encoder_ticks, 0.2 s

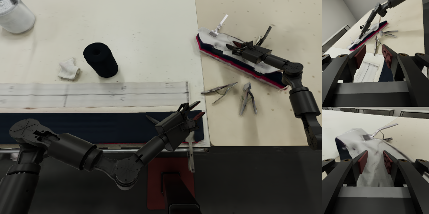R joints -57 67 106 -41 83 40 -69, 887 -332 67, 78 43 -46, 48 -87 1, 39. L joints 29 64 -14 -121 1 64 -52, 429 -44 216, 58 -70 -43, -81 -42 -41, 43. Camera 281 125 742, 29 -2 -96, -1 -100 2
1405,2807,3258,1583,2987,2499,1267,39,2376,2771,1887,666,2061,2778,1453,43

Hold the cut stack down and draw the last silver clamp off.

1409,2803,3254,1590,2979,2505,1279,40,2383,2776,1885,667,2068,2787,1452,44
